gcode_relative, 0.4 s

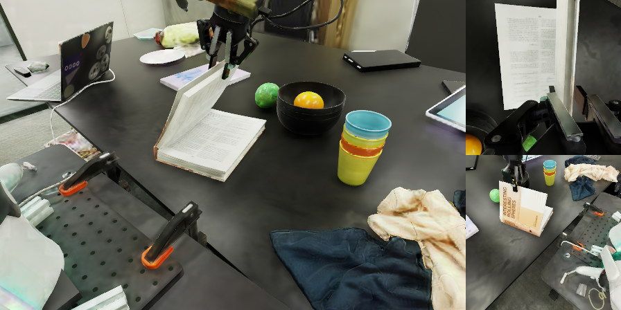R 498 106 185, -12 25 -96, -22 94 27, 32. Camera 53 -320 401, 60 53 -59, 65 -76 -2

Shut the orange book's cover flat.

G91 G1 X8.1 Y-35.0 Z-35.9 A8.6 B1.2 C-0.4 S37.9
